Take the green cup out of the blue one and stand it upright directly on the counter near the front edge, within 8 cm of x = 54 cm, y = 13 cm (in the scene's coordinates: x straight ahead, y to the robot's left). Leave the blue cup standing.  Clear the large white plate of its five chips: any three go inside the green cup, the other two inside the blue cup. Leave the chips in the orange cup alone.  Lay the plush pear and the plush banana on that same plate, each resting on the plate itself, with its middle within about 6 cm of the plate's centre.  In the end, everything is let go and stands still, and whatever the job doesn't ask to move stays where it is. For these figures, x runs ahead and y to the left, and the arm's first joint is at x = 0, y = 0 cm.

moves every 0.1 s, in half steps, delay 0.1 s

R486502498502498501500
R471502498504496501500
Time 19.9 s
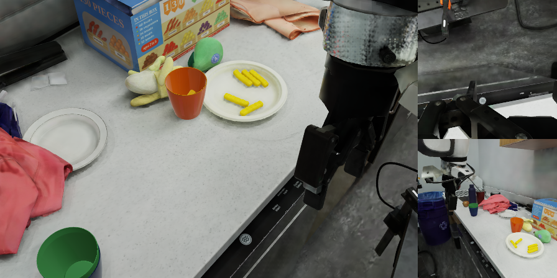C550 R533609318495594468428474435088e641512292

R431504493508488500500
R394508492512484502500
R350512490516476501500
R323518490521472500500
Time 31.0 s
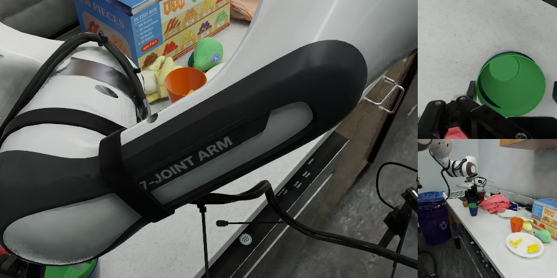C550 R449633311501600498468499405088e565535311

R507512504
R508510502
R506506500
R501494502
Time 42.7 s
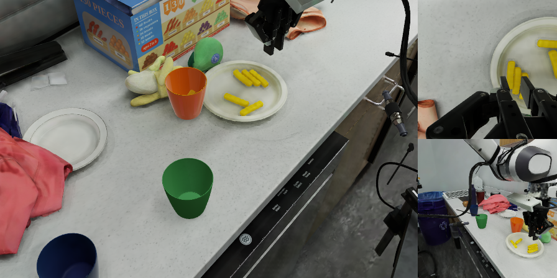C550 R529630416502600501419503442020e597518328

R478508512496498505500
R482508511
R489508509
R494504506
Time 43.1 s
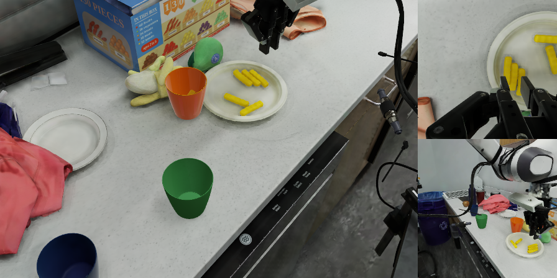C550 R527630417500600500419501441020e596519329

hold
hold
R500496494
R502496494
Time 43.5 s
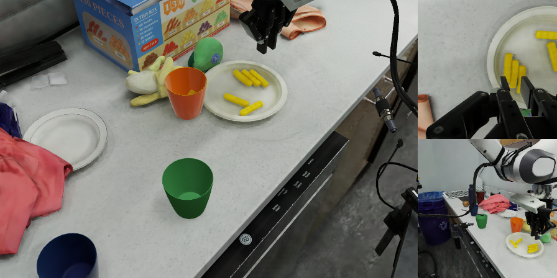C550 R526631418500600500419500441020e595520330

R504498495
R506498495
R506498495
R504498495
R504498495
R504498495
R505510489
R507522485
R512548474500504500500
R514566469500508500500
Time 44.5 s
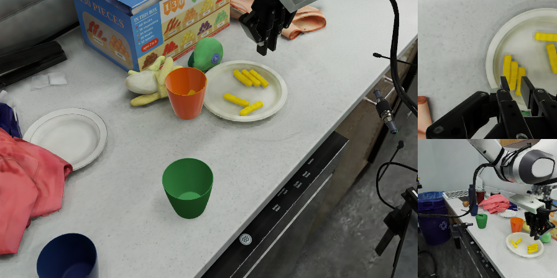C550 R527633416501600499419500441020e595520330

R510566474502508501500
R506564481504508501500
R499560489504506501500
R497554495504506501500
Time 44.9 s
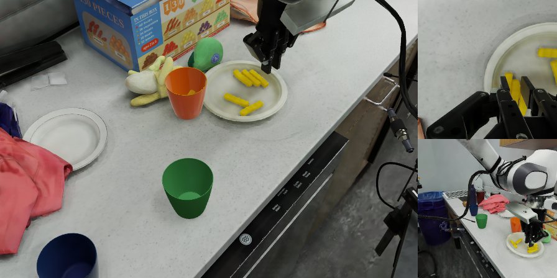C550 R529641412501600498418500442020e595520331

R494540500504506501500
R493536504504504501500
R493532504505504504500
R493532504505504504500
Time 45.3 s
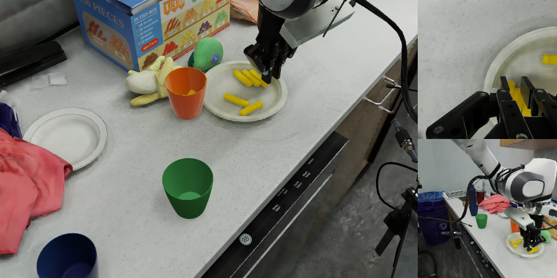C550 R529645412501600498418500443020e594521332

R493532504
R493532504
R493532504
R493532504
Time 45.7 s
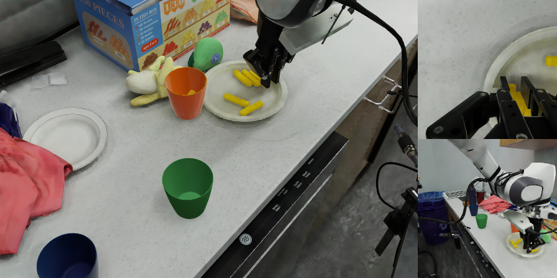C550 R529649412501600499418500443020e593522332

R494526505
R494520505
R494516505
R496514505
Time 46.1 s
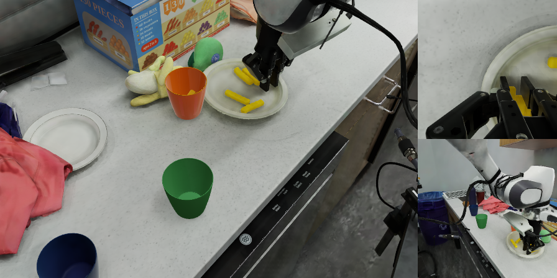C550 R529650412500600499418500443020e592522333

R497512503
R498510501
R500506500
R502506499
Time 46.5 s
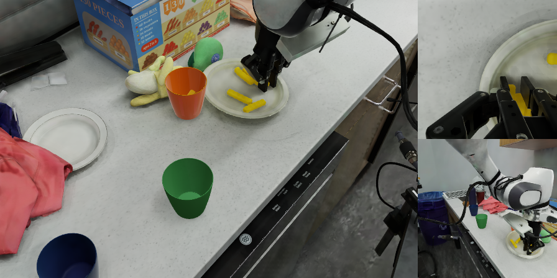C550 R528651412499600500417500444020e591523333

R504504499
R504504499
R504504499
R504504499
R504504499
R504504499
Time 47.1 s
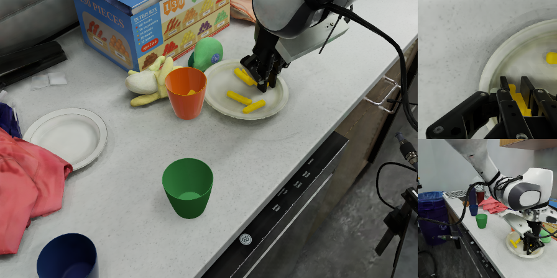C550 R528652412499600500417500444020e591523333

R504504499
R504502499
R504500501
R503496503
R503500505
R500502506
R500502506
R500502506
R500502506
R500502506
R500502506
R500502506
R500502506
R500502506
R500502506
R500502506
R500502506
R500502506
R500502506
R500504506499500498480
R500506506499500498480
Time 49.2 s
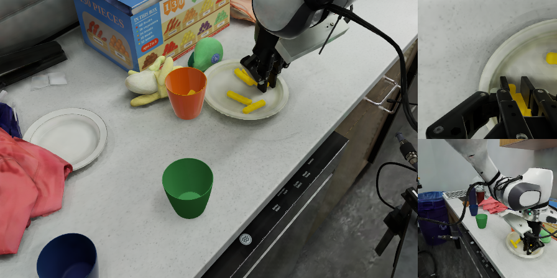C550 R528652413499600500417500444017e591523333

R501506504499500498484
R497502503498500499490
R498490501498500499490
R498480501498500499490
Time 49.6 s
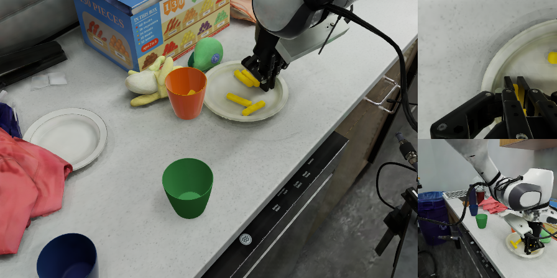C550 R528652413500600500417500444011e591523333

R498448501
R496418499
R486382485
R474352469
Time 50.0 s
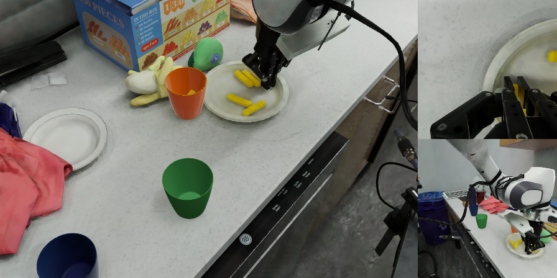C550 R529648413500600499417500445011e592522332

R459348442494504498490
R453358421489510496490
R449386407468528494490
R446410404452544492490
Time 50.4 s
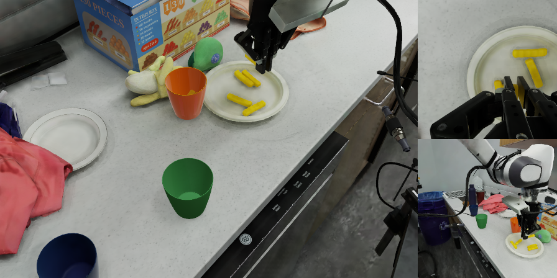C550 R524634406501600494414498448011e595519328

R432430393440554492490
R419440389435558493490
R405446379433558492490
R398446370434558490490
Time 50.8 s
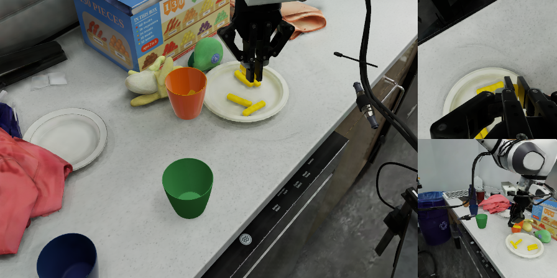C550 R514626386498592461402490481011e592521329

R397440364434558490490
R398432362434556490490
R409428374440550492490
R421426388447544494490
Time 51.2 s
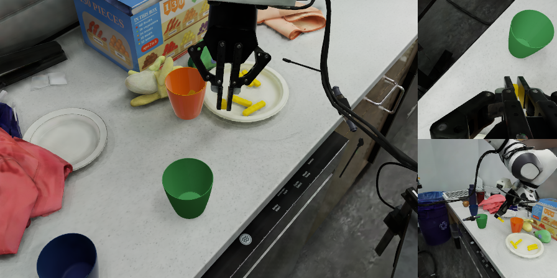C550 R500622365486575435401494515011e588524331

R442434415459532496490
R464442434469524499490
R482450457481512500490
R494456471489506501490
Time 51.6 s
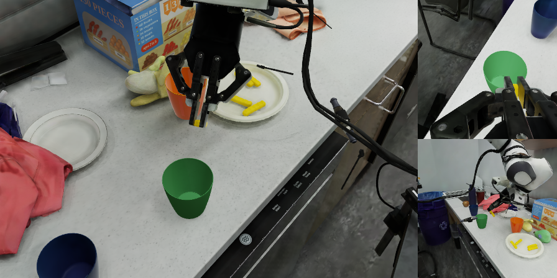C550 R492619356477564427405500530011e587524332

R498458479493502502490
R500458481495500503490
R500458481494500505490
R500458481494500505490
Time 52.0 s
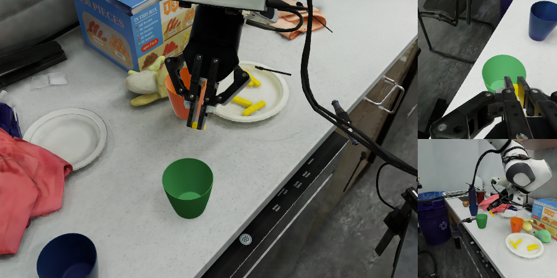C550 R492618355477563426405501531011e587524331

R501462484
R504470489
R504482493
R504494495
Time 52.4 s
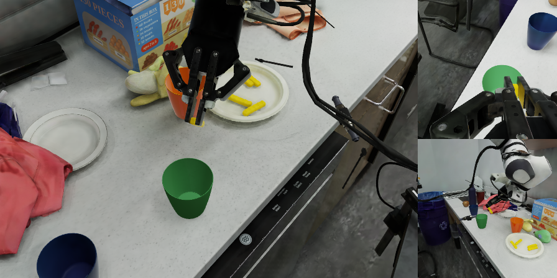C550 R491613354476561425405500531011e589523331

R502502499
R500506500
R499506502
R497504503
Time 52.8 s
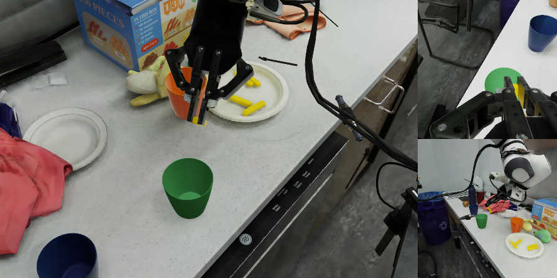C550 R492613353476561425405501531011e590522330

R497504503
R497502503
R497502503
R497502503
R497504503
R497502503
R492504491
R488506478
R479512452
R472516427
R475516432
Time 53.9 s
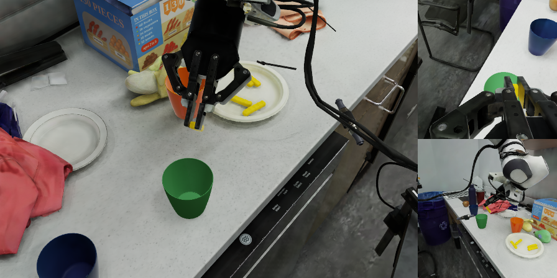C550 R490614348476560424405500530011e589522329

R483526440
R491534453
R498554472
R503564484
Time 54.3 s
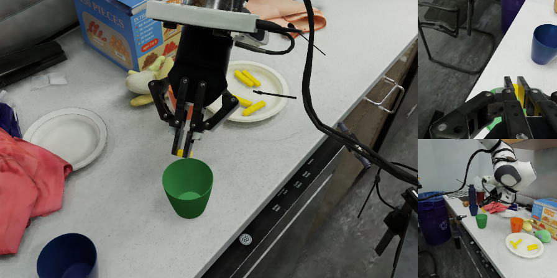C550 R487618340477560424405501530011e588522328

R504566493
R501562498
R498556499
R496546499
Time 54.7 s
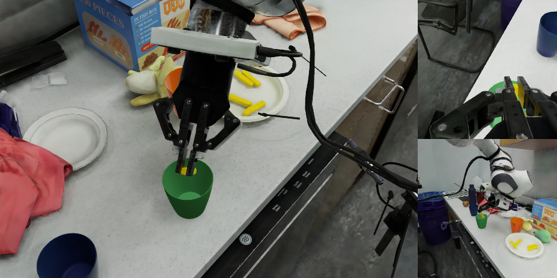C550 R488627340476560424405502531011e586523329

R494538498
R494532498
R494528498
R496528499
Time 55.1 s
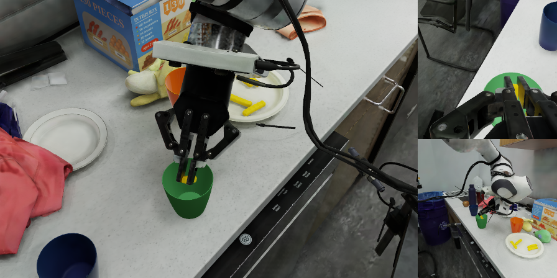C550 R488631340476560424405502531011e584525330

R496528499
R497526497
R497520497
R497514497
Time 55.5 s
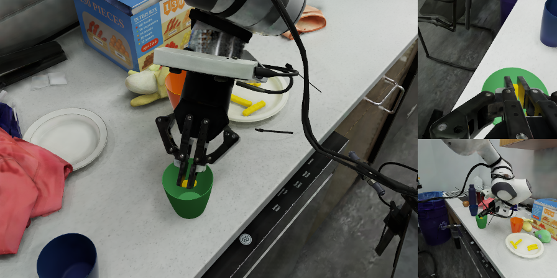C550 R488634340476560424405502531011e583526330

R497510497504498501514
R496508499504498501510
R497508497504498501509
R498506499
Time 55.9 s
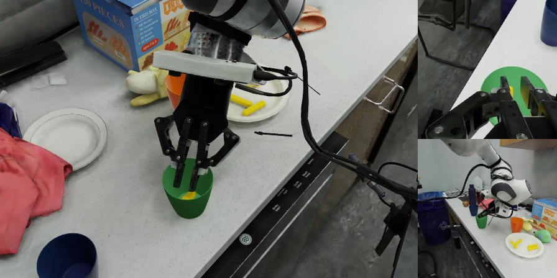C550 R487635339476561424405501531022e583526330

R502504501
R503502503
R503502503
R503500503
R503500503
R503500503
hold
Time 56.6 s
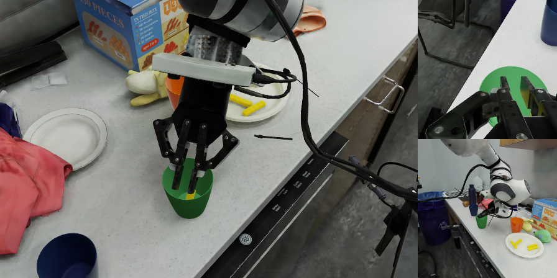C550 R487635339476561425405500531020e583526330

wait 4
R502488499
R502476499
R502444499
R502412499
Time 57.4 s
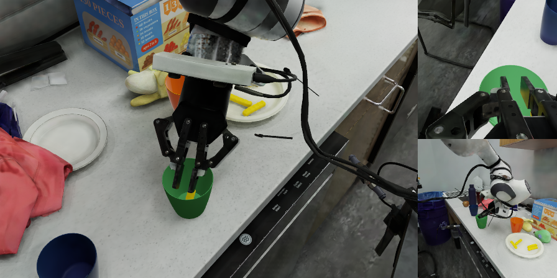C550 R487635340476562425405500531020e584525330

R508404509502496499500
R515408519507494498500
R532436554522484496500
R544464582537472497500
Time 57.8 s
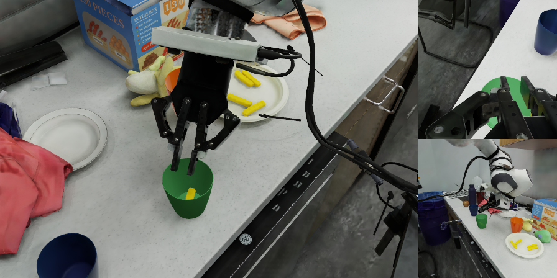C550 R488624343477565428404496527020e587523328

R557484616551462497500
R563492636559454499500
R565498650562450502500
R563500655566450503500
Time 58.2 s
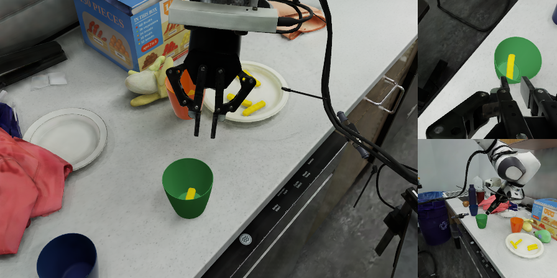C550 R498623362491584446400493505020e590521327

R559502656568448504500
R559502654570446505500
R555502640572444505500
R554504623572444505500
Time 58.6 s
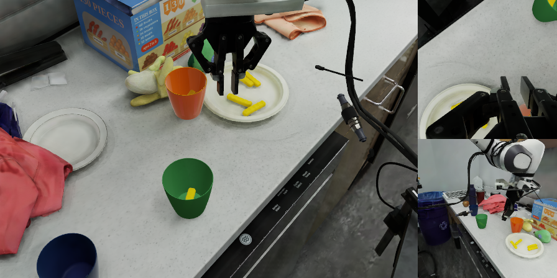C550 R506625384499597474402494479020e592520326

R560510619549450504500
R566516619528454504500
R565520616511460504500
R560526619506464502500
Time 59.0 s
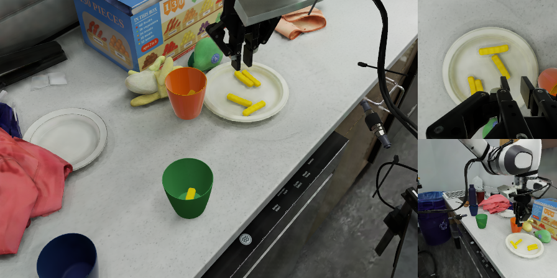C550 R514627403501600498411500454020e594518325

R539526591504472501500
R517522568502480501500
R495512543502488501500
R484504526501492502500
